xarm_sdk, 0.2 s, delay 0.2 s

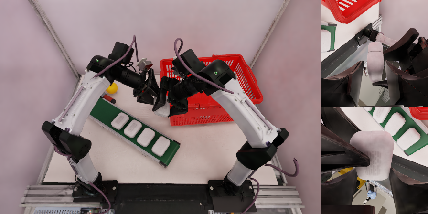R 210 -5 341, 19 58 -79, 1 -81 -59, 60. L 264 11 345, 0 -82 -57, -3 -57 82, 42. Camera -140 -8 872, 56 2 -83, 0 -100 -2
right.set_servo_cartesian([210.3, -5.1, 341.4, -143.2, -9.3, -5.9])
right.set_gripper_position(588)
left.set_servo_cartesian([263.5, 11.4, 345.5, 125.0, -1.7, -1.0])
left.set_gripper_position(408)

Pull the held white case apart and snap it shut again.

right.set_servo_cartesian([209.9, -5.9, 340.8, -143.4, -9.1, -5.9])
right.set_gripper_position(179)
left.set_servo_cartesian([260.3, 14.9, 349.1, 124.7, -2.0, 0.5])
left.set_gripper_position(358)
